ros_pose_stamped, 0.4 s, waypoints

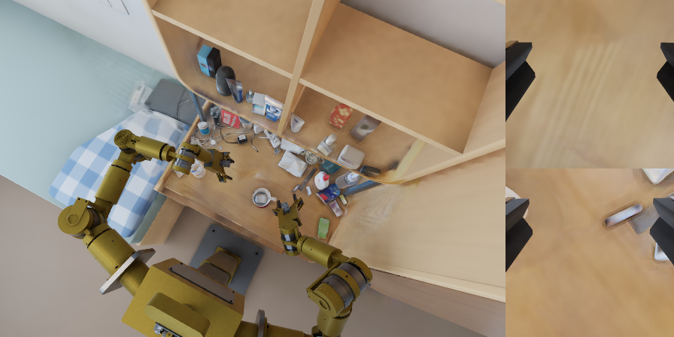R 453 -148 149, 50 19 -85, 72 -64 28, 66. L 459 147 132, 12 -31 -94, -94 -35 0, 68. Camera 255 -60 1500, 19 9 -98, 45 -89 1
right_pose: {position: {x: 0.4528, y: -0.1485, z: 0.1488}, orientation: {x: 0.861, y: 0.426, z: 0.276, w: 0.026}}
right_gripper: {position: 0.0663}
left_pose: {position: {x: 0.4588, y: 0.1468, z: 0.1318}, orientation: {x: 0.810, y: -0.560, z: 0.142, w: 0.096}}
left_gripper: {position: 0.0685}

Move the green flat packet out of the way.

right_pose: {position: {x: 0.4708, y: -0.1618, z: 0.0888}, orientation: {x: 0.677, y: 0.683, z: 0.261, w: 0.086}}
left_pose: {position: {x: 0.4582, y: 0.1470, z: 0.1313}, orientation: {x: 0.810, y: -0.561, z: 0.140, w: 0.096}}
left_gripper: {position: 0.0701}
